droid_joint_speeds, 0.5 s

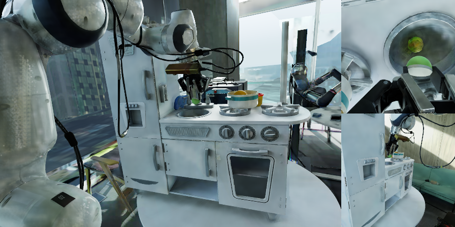R joints 13 4 -10 -99 4 121 -2, 661 42 81, 29 6 -96, -4 100 6, 37. Camera -65 -359 220, 77 59 -24, 58 -81 -10

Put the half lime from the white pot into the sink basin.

[0.01, 0.12, 0.03, -0.21, 0.03, 0.38, -0.01, 0.96]
